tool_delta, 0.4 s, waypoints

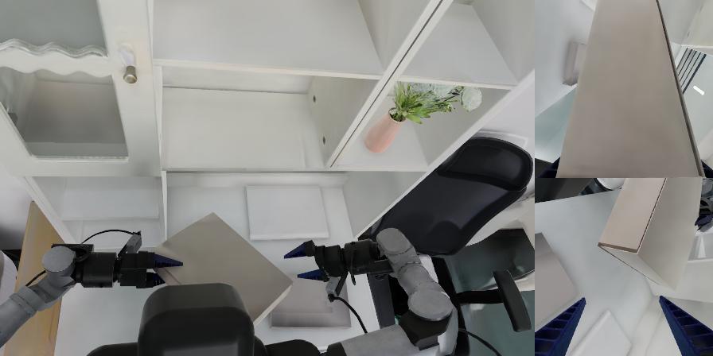R 295 1025 324, -79 61 -8, -60 -73 32, 95. L -28 1014 292, 99 8 12, 4 -95 32, 56. Camera 1257, 18 84 50, 98 -21 0

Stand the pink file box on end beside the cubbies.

R447421486541495490494 L492516518533513524459
